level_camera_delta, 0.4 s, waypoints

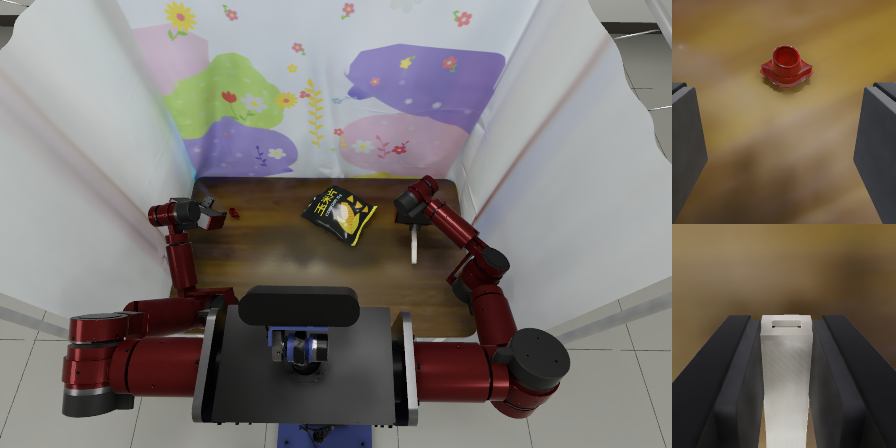R 271 1180 599, 4 100 4, 100 -4 -6, 15. L -400 1125 622, 24 83 50, 90 1 -44, 50. Camera 1257, 0 89 46, 100 0 0

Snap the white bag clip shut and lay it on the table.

R509500506501494499485 L500500500500500500499
